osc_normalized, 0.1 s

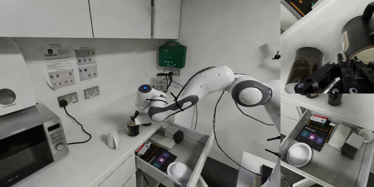R 773 149 74, 36 -23 -90, 54 84 1, 7. Camera 225 763 612, 61 -71 -36, -76 -65 -2

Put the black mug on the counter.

[-0.011, -0.006, 0.016, -0.009, 0.011, 0.000, 0.20]
